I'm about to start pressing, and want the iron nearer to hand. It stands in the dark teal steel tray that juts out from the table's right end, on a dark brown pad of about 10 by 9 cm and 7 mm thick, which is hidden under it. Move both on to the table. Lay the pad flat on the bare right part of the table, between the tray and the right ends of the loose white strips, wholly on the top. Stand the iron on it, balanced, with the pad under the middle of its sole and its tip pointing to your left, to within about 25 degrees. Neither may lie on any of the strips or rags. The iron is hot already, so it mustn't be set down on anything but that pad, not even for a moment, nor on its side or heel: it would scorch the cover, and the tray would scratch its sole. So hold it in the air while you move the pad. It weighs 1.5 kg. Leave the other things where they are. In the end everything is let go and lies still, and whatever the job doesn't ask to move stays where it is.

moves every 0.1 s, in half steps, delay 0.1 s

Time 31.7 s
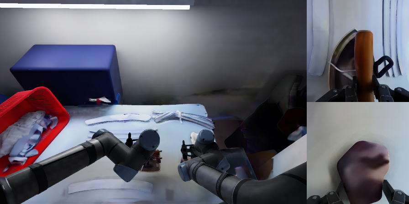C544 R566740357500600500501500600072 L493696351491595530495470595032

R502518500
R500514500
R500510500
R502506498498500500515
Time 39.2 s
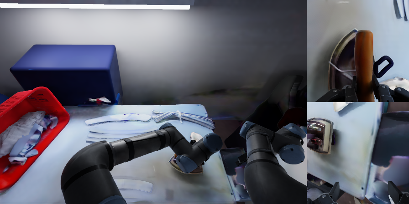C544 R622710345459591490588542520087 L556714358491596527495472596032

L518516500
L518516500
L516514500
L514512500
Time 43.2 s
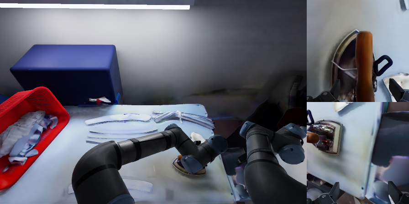C544 R622709345459591490588542520087 L562715357490596526496474596087

L513350459
L513352461
L510380469
L507406475
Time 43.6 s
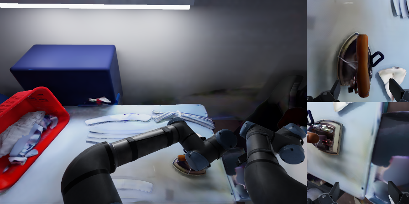C544 R622709345459591490588542520087 L564697352490596526496474596087

L504438484
L503462490
L503478494
L500488498
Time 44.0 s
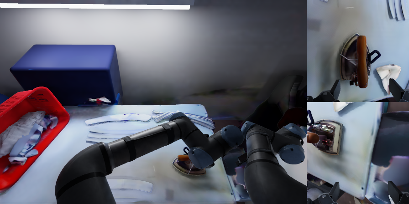C544 R622709345459591490588542520087 L564690350490596526496474596087

L500492498
L500494500
L500494500
hold
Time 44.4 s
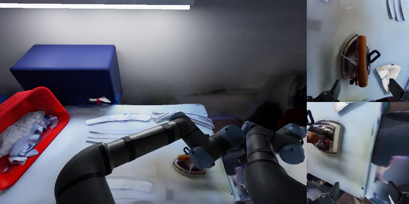C544 R622709345459591490588542520087 L564689350490596526496474596087

hold
hold
hold
hold
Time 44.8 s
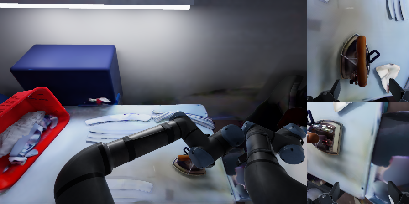C544 R622709345459591490588542520087 L564689350490596526495473596087

hold
hold
hold
hold
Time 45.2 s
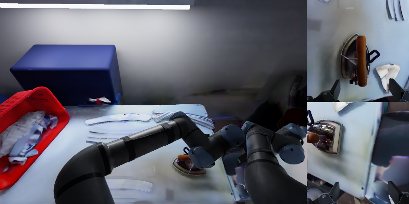C544 R622709345459591490588542520087 L564689350490596526495473596087

hold
hold
hold
hold
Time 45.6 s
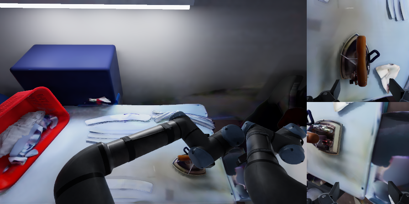C544 R622709345459591490588542520087 L564689350490596526495473596087

hold
hold
hold
hold
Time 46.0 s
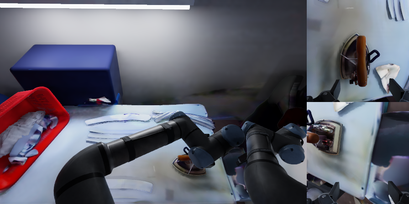C544 R622709345459591490588542520087 L564689350490596526495473596087

done
